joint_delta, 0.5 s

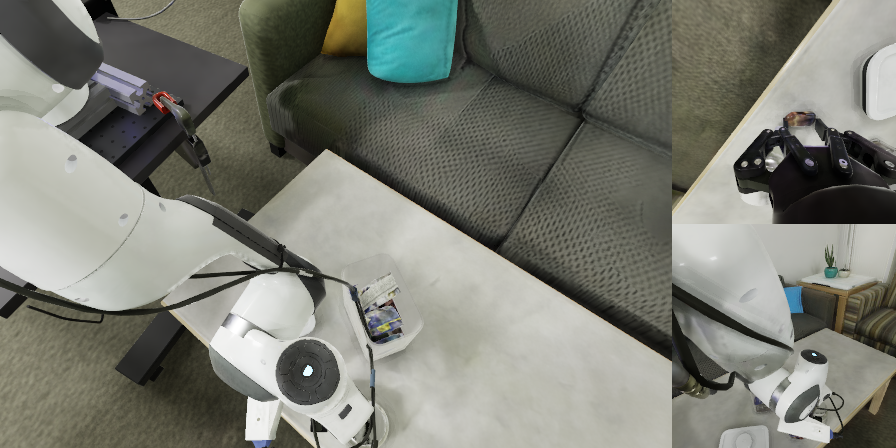R joints -30 88 17 -74 -30 155 -31, 579 -120 14, -5 9 -99, -48 87 11, 53. Camera 665 -222 814, -25 46 -85, 88 48 0

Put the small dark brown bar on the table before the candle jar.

R500499501501502493499514
